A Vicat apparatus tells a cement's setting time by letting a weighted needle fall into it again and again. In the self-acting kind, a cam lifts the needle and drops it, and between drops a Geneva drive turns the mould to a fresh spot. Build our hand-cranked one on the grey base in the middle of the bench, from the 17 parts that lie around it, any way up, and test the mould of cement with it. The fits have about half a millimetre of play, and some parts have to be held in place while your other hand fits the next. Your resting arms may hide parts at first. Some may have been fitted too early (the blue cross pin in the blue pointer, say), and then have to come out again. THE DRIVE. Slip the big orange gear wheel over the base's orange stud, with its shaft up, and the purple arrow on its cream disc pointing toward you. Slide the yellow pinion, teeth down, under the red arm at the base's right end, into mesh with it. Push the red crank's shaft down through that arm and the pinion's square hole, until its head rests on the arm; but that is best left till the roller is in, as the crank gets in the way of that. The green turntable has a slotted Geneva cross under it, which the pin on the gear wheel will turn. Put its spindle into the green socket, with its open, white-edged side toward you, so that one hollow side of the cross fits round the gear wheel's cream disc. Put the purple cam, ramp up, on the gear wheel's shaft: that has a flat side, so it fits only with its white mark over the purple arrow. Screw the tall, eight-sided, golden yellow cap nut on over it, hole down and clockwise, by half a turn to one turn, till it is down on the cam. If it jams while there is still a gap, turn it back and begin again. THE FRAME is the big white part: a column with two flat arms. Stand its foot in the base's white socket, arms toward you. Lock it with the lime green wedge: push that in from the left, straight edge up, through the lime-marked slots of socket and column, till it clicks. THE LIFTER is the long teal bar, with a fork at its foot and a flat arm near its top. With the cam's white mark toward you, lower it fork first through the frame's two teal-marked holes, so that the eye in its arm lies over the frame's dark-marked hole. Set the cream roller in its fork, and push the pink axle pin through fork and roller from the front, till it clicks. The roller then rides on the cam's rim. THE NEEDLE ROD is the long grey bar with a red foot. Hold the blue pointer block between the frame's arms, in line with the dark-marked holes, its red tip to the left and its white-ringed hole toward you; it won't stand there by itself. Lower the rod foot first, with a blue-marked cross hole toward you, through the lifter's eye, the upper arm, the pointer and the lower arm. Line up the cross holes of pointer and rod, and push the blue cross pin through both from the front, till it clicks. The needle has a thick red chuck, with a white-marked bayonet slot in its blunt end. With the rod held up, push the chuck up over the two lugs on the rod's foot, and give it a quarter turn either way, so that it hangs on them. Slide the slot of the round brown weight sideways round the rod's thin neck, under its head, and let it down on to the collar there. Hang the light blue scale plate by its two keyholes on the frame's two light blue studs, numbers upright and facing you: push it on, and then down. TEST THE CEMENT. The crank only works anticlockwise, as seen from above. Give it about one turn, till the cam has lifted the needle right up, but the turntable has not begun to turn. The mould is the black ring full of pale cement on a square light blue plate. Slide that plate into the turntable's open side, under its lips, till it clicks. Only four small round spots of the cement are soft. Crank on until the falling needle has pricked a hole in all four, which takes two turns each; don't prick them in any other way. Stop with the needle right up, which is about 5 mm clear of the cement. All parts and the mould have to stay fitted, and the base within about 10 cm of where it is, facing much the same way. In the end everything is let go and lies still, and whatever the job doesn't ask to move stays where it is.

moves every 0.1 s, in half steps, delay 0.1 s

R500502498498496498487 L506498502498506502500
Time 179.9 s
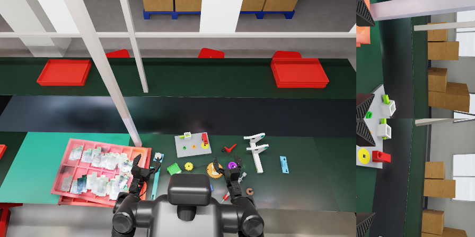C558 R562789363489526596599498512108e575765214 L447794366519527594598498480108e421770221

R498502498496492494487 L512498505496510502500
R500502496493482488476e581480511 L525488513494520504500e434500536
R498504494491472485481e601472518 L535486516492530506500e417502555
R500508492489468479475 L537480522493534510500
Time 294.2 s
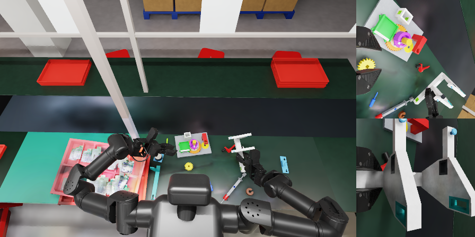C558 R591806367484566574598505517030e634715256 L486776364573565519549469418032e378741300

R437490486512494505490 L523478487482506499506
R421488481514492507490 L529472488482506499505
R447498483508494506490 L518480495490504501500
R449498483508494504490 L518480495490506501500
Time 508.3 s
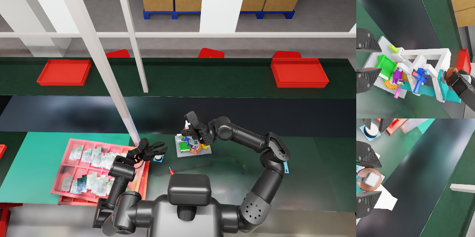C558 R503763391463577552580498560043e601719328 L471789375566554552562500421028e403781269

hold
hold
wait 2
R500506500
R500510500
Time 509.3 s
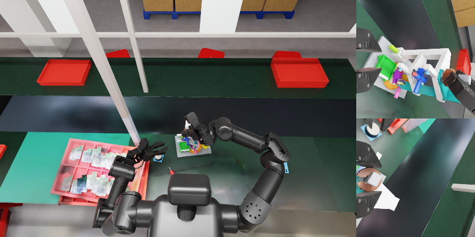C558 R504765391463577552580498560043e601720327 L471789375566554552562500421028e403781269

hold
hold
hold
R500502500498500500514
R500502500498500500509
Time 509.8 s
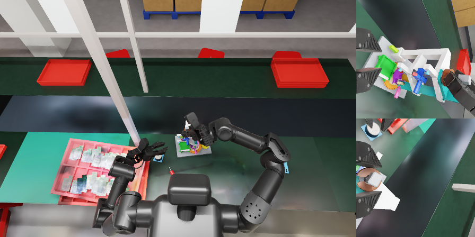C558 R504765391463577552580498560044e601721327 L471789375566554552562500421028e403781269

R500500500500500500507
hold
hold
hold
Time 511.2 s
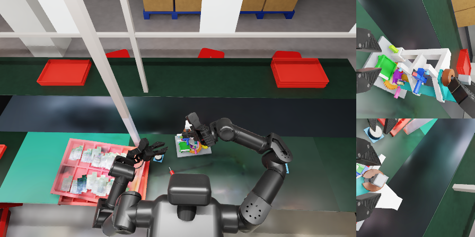C558 R505763388463578551580499560051e603719326 L471789375566554552562500421028e403781269

R542450467498492496500
R559468484496484492500
R570492496491478488500
R554500507493488490500
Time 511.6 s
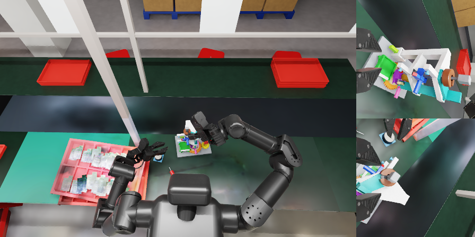C558 R513755382461580546575499566051e608713322 L471789375566554552562500421028e403781269

R551506509496486492494e511480489
R558520505491478488494e511482489
R561518510493486488495
R547526513494486492494
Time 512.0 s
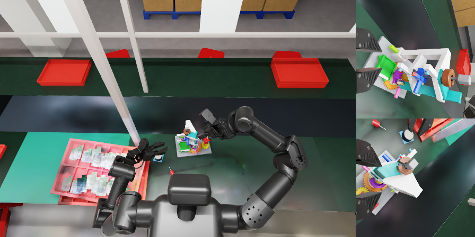C558 R526758383462586535564497577047e611710320 L471789375566554552562500421028e403781269

R549540517491484490495
R549544515491486490500e510490491
R539546516494484492494e513480485
R549552519495486490495
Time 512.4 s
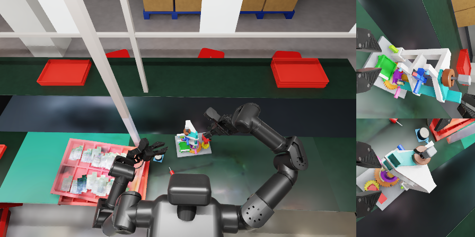C558 R535765387464590526554498584042e612711319 L471789375566554552562500421028e403781269

R543554515493488490500
R539558516493488490495
R537560518494488492500
R537558514494490492500e500492498
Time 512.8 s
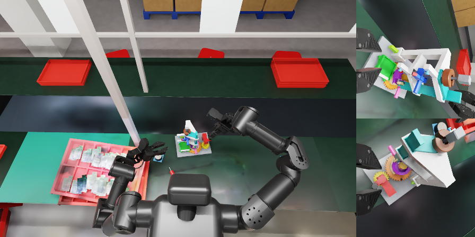C558 R542774391466592520546498589037e613710318 L471789375566554552562500421028e403781269

R526538506496494494500e500490500
R516530503
R508532504
R510536499498500498500
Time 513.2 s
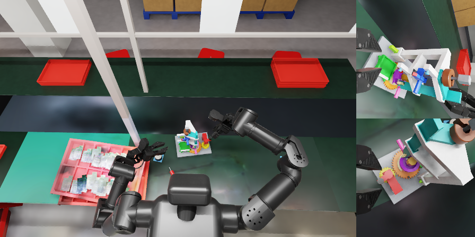C558 R547783393468594516541498591035e613709318 L471789375566554552562500421028e403781269

R508530500
R506524500
R504520500498498500500
R504518500
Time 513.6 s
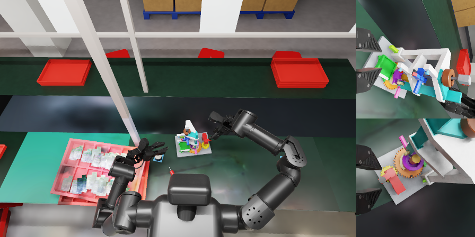C558 R548788393469594515541499591035e613711318 L471789375566554552562500421028e403781269

R504518498
R504520498
R504516500
R504510498
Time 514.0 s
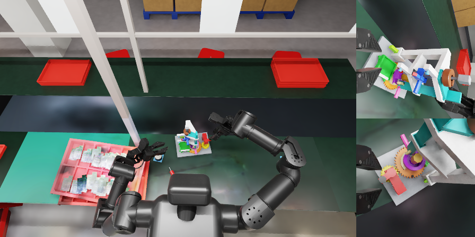C558 R549791393469594514540499592035e613712318 L471789375566554552562500421028e403781269

R502506498
R502504498
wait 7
R498506502
R496512502500498498500
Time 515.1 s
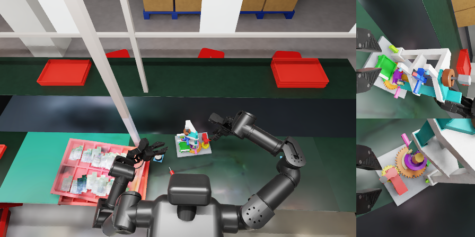C558 R549792393469594514540499591035e613713318 L471789375566554552562500421028e403781269

R490526505
R486534505
R492528500
R494522500
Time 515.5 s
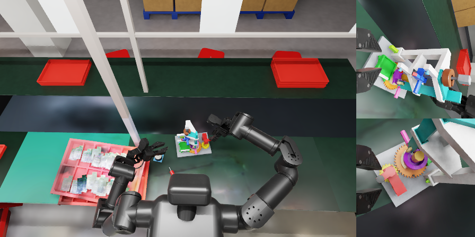C558 R548797394469594514540499592035e612715319 L471789375566554552562500421028e403781269

R492518504
R492518502
R494514502
R494514502
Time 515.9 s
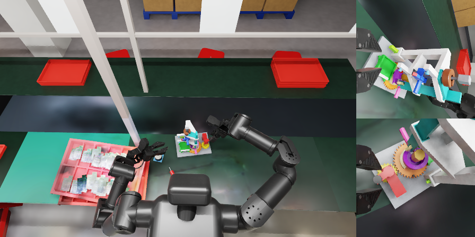C558 R547801395469594514540499592035e611716320 L471789375566554552562500421028e403781269

R494514502
R494514502
R494512502
R496508502
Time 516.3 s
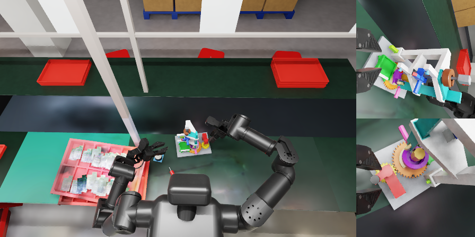C558 R546804395469594514540499592035e610718321 L471789375566554552562500421028e403781269

hold
R500500500498500500465
R498500500498500500465
R498498502500500500475
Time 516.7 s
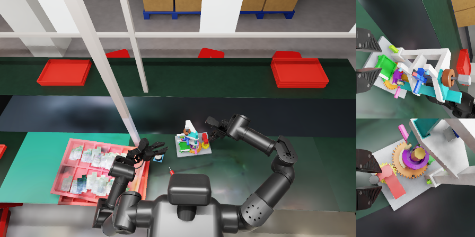C558 R546804395469594514540500592025e610718321 L471789375566554552562500421028e403781269

R498498500500500500484
R498498500500500500484
R498498500500500500484
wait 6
R498500504
R496500506
R493500512
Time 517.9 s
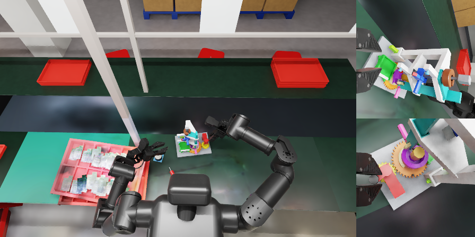C558 R545804396470594514540500592016e609718322 L471789375566554552562500421028e403781269

R489502517
R485502517
R483502515
R479502511
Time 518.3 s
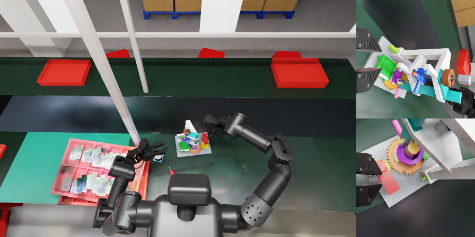C558 R543804398470594514540499592016e607718324 L471789375566554552562500421028e403781269

R478502507
R478502503
R478502501
R476502495
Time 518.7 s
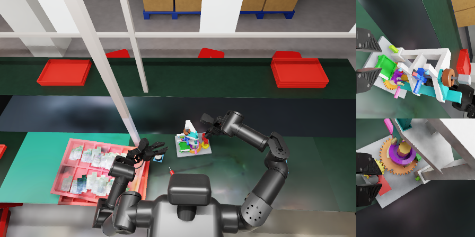C558 R538804400470594514540500592016e603719326 L471789375566554552562500421028e403781269

R478502493
R477502487
R473502484
R477502477
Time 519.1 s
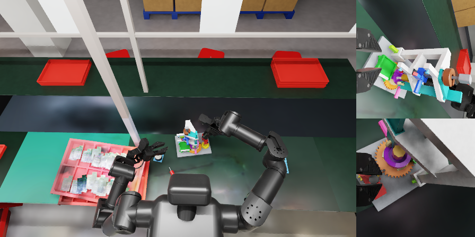C558 R535804399470594514541499591016e602719327 L471789375566554552562500421028e403781269

R480502475
R484502473
R490502473
R496502468
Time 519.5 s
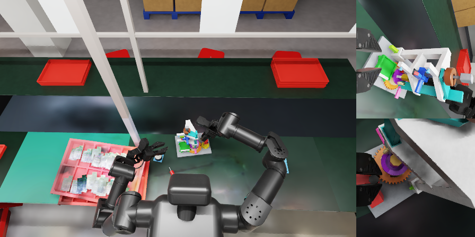C558 R532804396470594515540499591016e602720327 L471789375566554552562500421028e403781269

R500502470
R506504472
R510504473
R516504473
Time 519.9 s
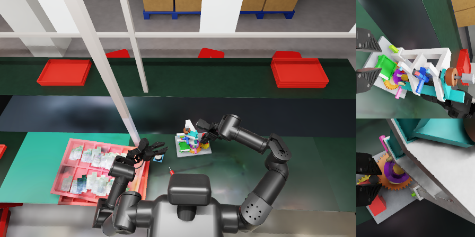C558 R532804391470594515540499592016e605720325 L471789375566554552562500421028e403781269

R519504477
R523504481
R527504484
R529506490
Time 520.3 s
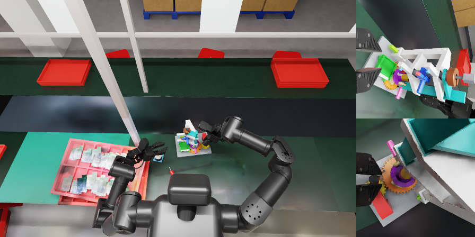C558 R535804387469594514540499592016e608720322 L471789375566554552562500421028e403781269

R532506494
R534506500
R534506504
R535504510
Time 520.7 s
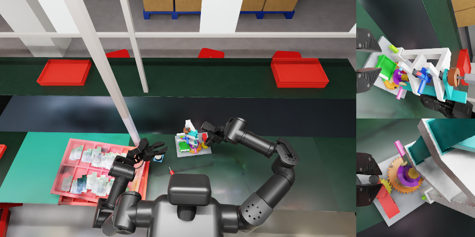C558 R538804386468594513539500592016e611719320 L471789375566554552562500421028e403781269

R533504516
R531504522
R532504528
R530504536
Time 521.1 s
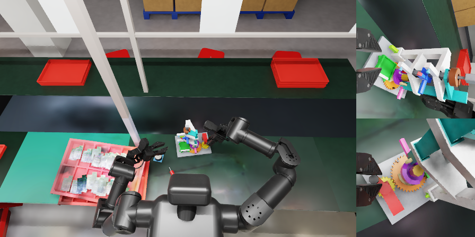C558 R542804387468594512538502592016e612719319 L471789375566554552562500421028e403781269

R522504535
R512502535
R506502532
R501502522
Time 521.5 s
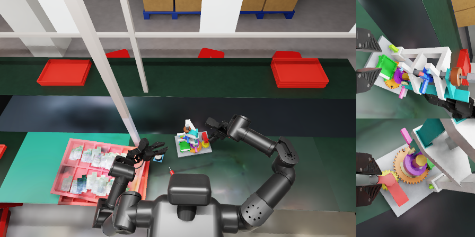C558 R546804393469594513540501592016e610718320 L471789375566554552562500421028e403781269

R495500514
R491500515e489490511
R487500517
R489500511
